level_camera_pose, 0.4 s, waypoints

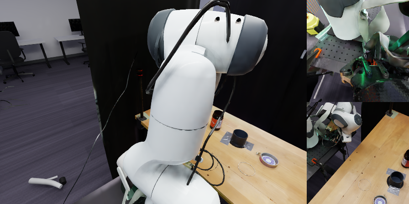R 61 699 382, -40 78 -48, -76 0 65, 24. Camera 722, 0 53 85, 100 0 0
R515675346460578452424500565024

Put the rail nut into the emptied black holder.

R514678345459577452424500565024
